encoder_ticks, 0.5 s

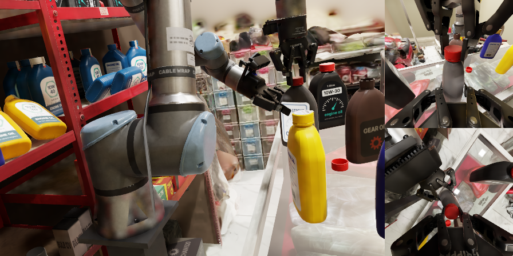R joints -31 -107 -90 -74 90 22, 422 52 200, 0 0 -100, 59 -81 0, 39. L joints -86 -109 -114 -83 38 -228, 431 72 115, -31 -81 -50, -93 36 0, 49. Camera -555 -6 380, 89 35 -28, 32 -93 -16
1692,834,1028,1207,3073,2303,39,1064,805,751,1108,2480,-547,49

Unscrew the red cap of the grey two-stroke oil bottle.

1694,835,1033,1201,3070,1860,24,1065,805,751,1108,2481,-547,33
